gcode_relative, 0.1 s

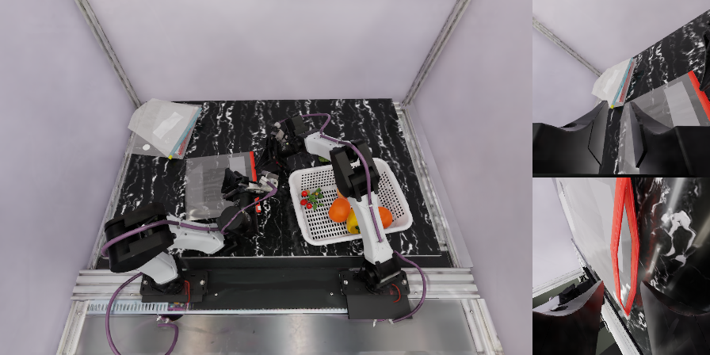R 402 42 40, -4 84 -54, 5 -54 -84, 44. L 267 118 226, 99 13 9, 16 -73 -67, 27. Camera -176 13 948, 51 1 -86, 0 -100 -1

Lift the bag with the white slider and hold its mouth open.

T1 G91 G1 X-0.5 Y6.2 Z0.5 A0.0 B-0.1 C-0.1 S44.3
T2 G91 G1 X0.0 Y0.0 Z0.0 A0.0 B0.0 C0.0 S26.7
